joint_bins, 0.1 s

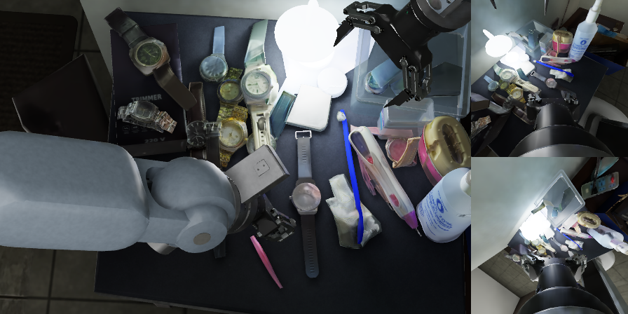R joints -7 53 -23 81 167 -8 88, 504 -135 219, -6 34 -94, -77 -61 -17, 103. L joints -13 -59 91 -105 -89 26 -26, 364 -31 85, 22 -38 -90, -86 -50 0, 68. Camera 115 36 1101, 30 0 -95, -1 -100 0

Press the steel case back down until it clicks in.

128 128 128 128 128 128 128 255 128 128 128 127 128 127 127 255
